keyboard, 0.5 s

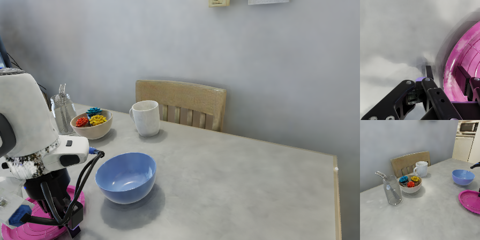R -277 414 340, 0 100 0, -86 0 50, 36. Camera 431, -3 45 89, 100 8 0

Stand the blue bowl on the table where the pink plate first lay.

> x1
